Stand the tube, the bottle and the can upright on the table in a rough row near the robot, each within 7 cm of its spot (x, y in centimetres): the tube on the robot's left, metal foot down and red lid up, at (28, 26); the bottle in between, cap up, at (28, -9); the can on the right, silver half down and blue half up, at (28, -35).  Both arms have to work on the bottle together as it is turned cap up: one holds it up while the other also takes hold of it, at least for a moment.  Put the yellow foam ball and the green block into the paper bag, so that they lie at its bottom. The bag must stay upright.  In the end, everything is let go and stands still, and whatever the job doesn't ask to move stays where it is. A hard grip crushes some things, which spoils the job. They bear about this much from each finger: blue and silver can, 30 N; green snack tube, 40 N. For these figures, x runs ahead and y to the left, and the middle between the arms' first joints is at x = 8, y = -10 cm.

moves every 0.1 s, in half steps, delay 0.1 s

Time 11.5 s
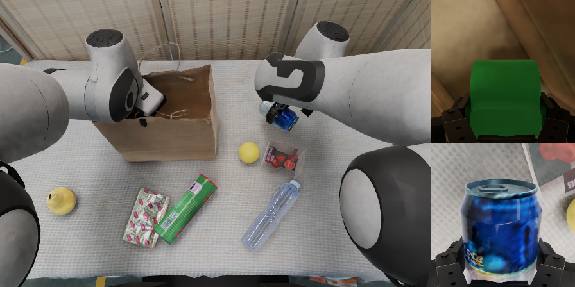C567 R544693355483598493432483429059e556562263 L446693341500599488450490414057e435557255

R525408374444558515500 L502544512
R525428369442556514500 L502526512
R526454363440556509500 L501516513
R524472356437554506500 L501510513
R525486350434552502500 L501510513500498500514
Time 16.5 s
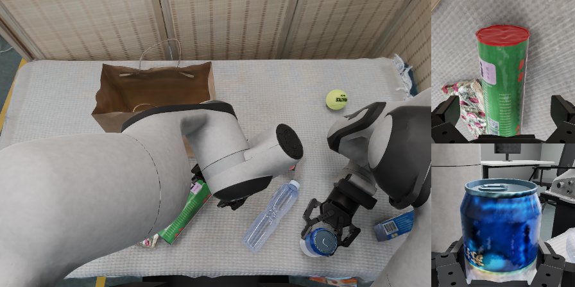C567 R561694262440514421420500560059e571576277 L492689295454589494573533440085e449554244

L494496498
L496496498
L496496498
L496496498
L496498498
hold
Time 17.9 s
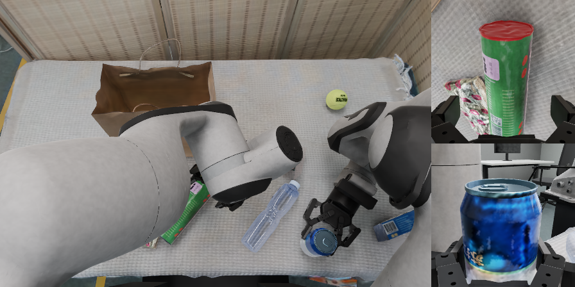C567 R561695262440514421420500560059e572576277 L490689294453588495572535440085e448554243

R498550499 L458592495
R497546501 L458602495496496498500
R498540504 L464606493494496498500
R499528508 L476590494493496497500
R499520513 L484576496495496496500
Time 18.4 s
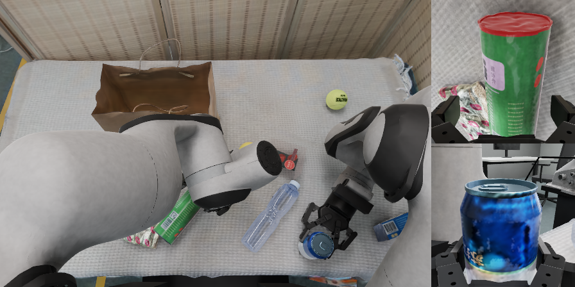C567 R561701260440515421421500561059e572579279 L481702293452588496572536440085e448556248

R498514514 L494558499495496496500
R498512514 L497546501
R497512512499498502527 L501532503
R497512512499498502527 L503526503
R498510510499498502525 L506522502
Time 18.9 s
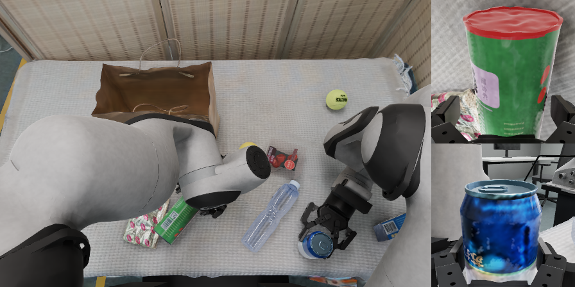C567 R561702261440515421420500560074e572581280 L479707293453588495572535441085e448558253

R499508506497500501512 L506520502
R515498521 L506520502
R528488536 L506520502
R545468567504500502500 L506520502498498499476
R559452590507498503500 L506518502498498499476
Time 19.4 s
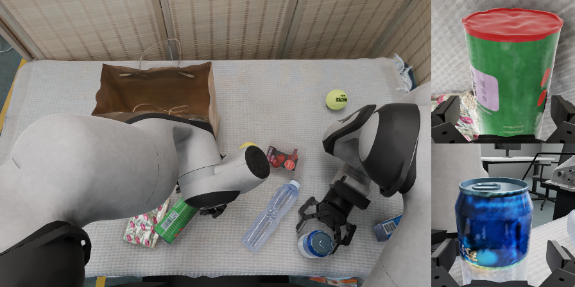C567 R563703266440515421420499561085e573582281 L479708293454588495573535441083e448559254

R539436588530490506500 L506512502498500499477
R514422575548482510500 L507504505498500499492
R485410557564476512500 L507478505
R463396545573472512500 L507458505
R452402541581470508500 L501422503496504494500
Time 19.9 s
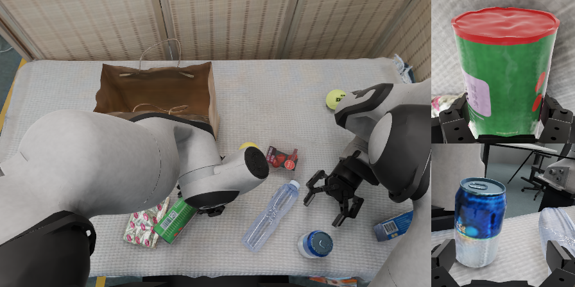C567 R566694284442530424418476553085e572575275 L479709292453588494573535441061e448558253

R445410533582468507500 L494386499492510488500
R438432532582466507500 L476372496489518480500
R433450535579464508500 L454372491489524476500
R429472539576460506500 L435386483490528472500
R427484545574458505500 L428402476489528469500
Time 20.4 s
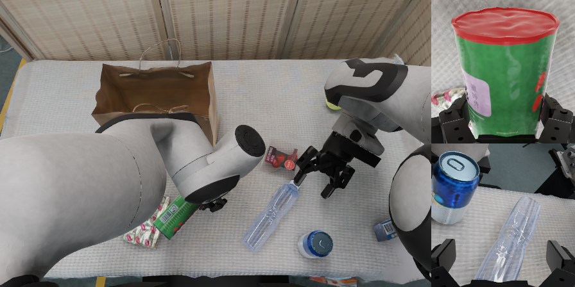C567 R557684295453559435414454521085e565560258 L482696293464592488572520434061e446553242

R425492549571454502500 L427414471487530464500
R426492551570450499500 L429420472486530461500
R428490552567448496500 L432424471486534457500
R431488551565446495500 L433424467483536454500
R437490551562442492500 L433428458482538451500
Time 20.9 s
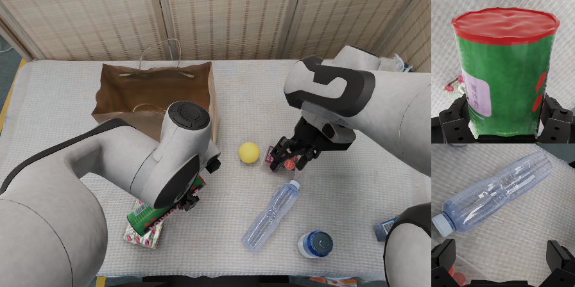C567 R541685312470585456416455470085e557554248 L469682291485597480559492419061e440549218

R444494550562440487500 L433434454481540446500
R449502548559438484500 L429448448484542441500
R449510548558436481500 L426458445486542435500
R456516542552438479500 L425470442490542431500
R459518539548440479500 L424478444493540430500
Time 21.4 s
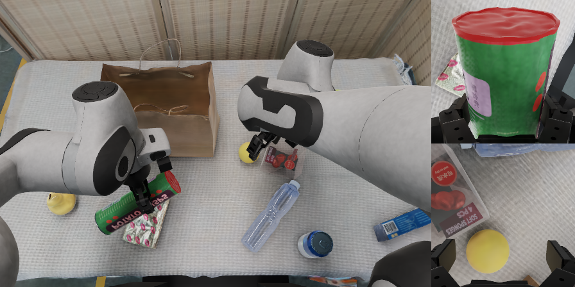C567 R530687325486597480430476433085e553553245 L455675287508595469533468411061e433549208

R469518528538452482500 L423482446498538428500
R477516523529460484500 L424482448502536425500
R491512511518474488500 L425482451505536422500
R499506502511486494500 L427484456506534420500
R503502497508492497500 L424486463507534423500
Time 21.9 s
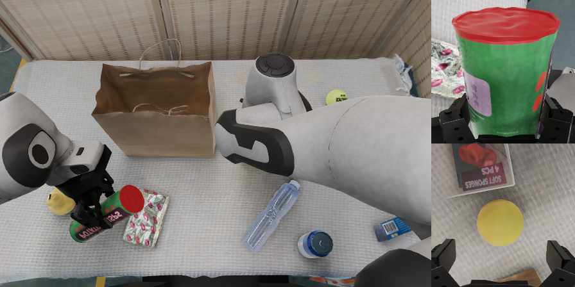C567 R523690331498600497449496414085e550554246 L436674277538583460496458409061e426549208

R505498493506494496500 L421488471507534423500
R506496492506494496500 L416488477507534423500
R506496492506494496500 L413490480507532423500
R504496491503496497500 L414492483509528421500
R504494491 L415494486512526420500
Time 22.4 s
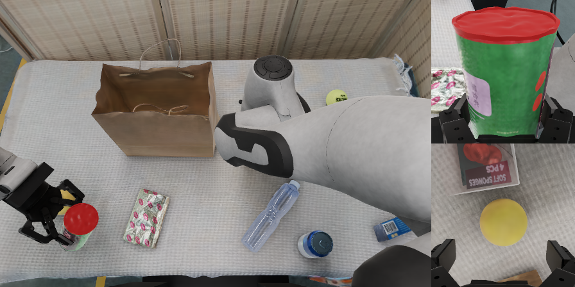C567 R524691332499600499451498413085e550554246 L417672268564560452459473413061e420550226

R503492493 L425500492514520426500
R504490495 L435504499514516430500
R506488496 L462518508512508446500
R505490498 L485528515510504461500
R503492497 L504520521510500472500
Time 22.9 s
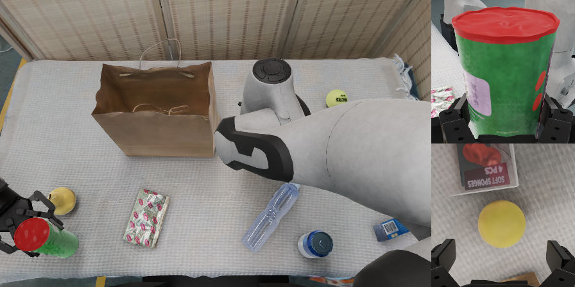C567 R524691331500600499452499412085e550553245 L403676263574538445444491418061e415557252

R501496498 L516504524511498479500
L520488526512496483500
L520480526513496484500
L520478524513494484500
L521478522513494486500
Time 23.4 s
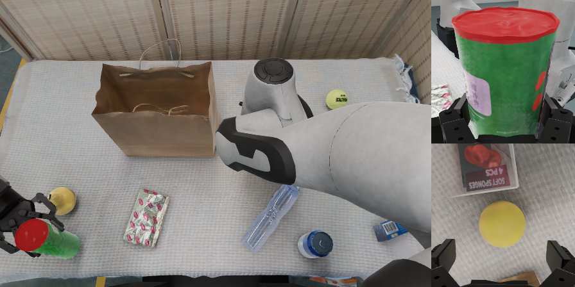C567 R524690331500600500452500413085e550553244 L402678263575535444442493419061e414562259

L518482519511496489500
L512488512508496492500
L508490506506498496500
L506492501
L503494499
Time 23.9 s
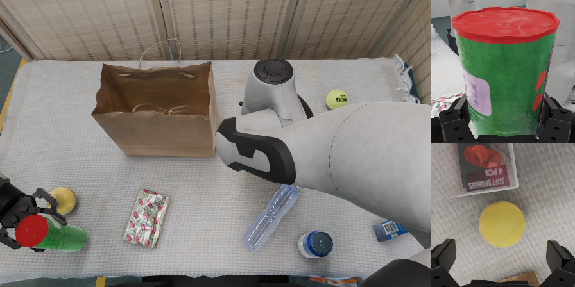C567 R524690331500600500451500413085e550553244 L404676266578533447444500417061e413561258

L503496497
L503500497
L504502495
L503504493
L502504494
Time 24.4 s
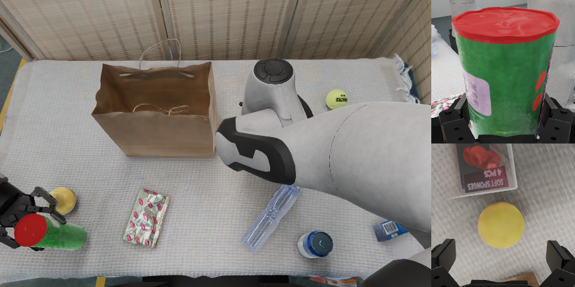C567 R524690331500600499451499413085e550553244 L405676266578534448444501417061e413561257

L502504496
hold
L497504501
L497504501
L497504501
hold
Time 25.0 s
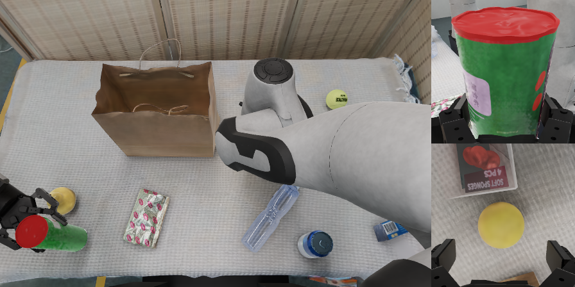C567 R524690331500600499451499413085e550553244 L405676266578534448444501417061e413561257

hold
hold
hold
hold
hold
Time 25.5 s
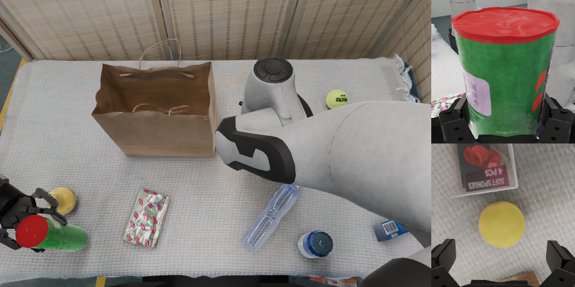C567 R524690331500600499451499413085e550553244 L405676266578534448444501417061e413561257

hold
hold
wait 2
R501522498 L498518499
R501546498 L498538499
R500578500 L501548498
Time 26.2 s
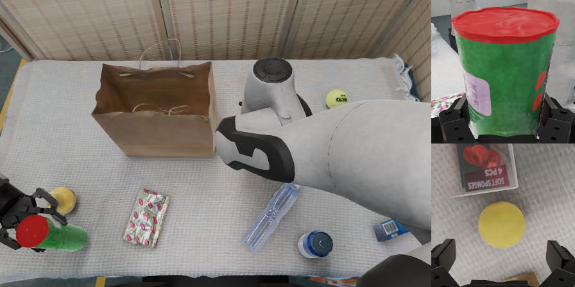C567 R524691331500600499451499413085e550554246 L405677266578535448444500417061e413561258

R499604502 L501552498
R501602503 L501548498
R501590503 L497542501498498495500
R502564505 L497532503501496494500
R502540512 L496524505501496494500
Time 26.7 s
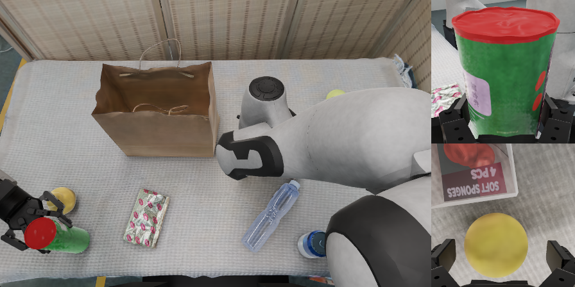C567 R524708329500600497451497413085e548559257 L405683265576536446443498418061e413563260

R501518513506502501500 L495518507502496494500
R501504513506502501500 L495514507503496493500
R500498511506500501500 L495514507503496493524
R501496509506500501500 L495514507503498493524
R501498507506500501462 L495512507501498494523
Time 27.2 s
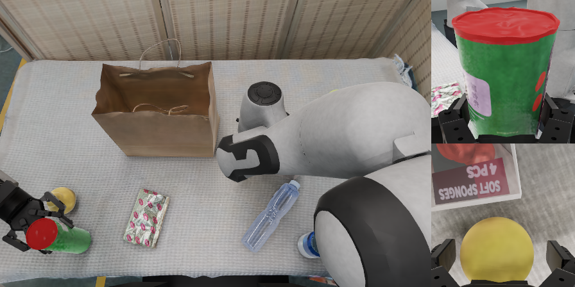C567 R524711330501600497451498413085e547561260 L405684265577535447444499417074e412564262

R501498507506500502462 L493510506500500496511
R503498503504500502464 L481498514
R503500499502500501480 L471484522
R503476497502500501490 L447464538
R503452497502500501491 L426448551
